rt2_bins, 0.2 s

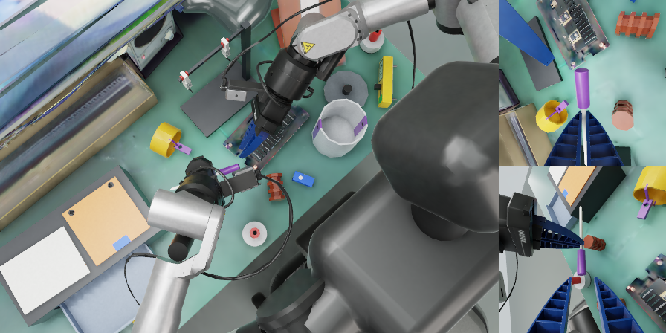R 306 61 192, -13 79 -60, 57 -43 -70, 30. L 316 153 158, 25 -33 -91, -87 34 -36, 5. Camera 124 212 1202, 14 -13 -98, -67 -74 0

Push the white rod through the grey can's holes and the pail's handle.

0 128 128 128 128 128 128 179 128 127 128 127 128 128 255
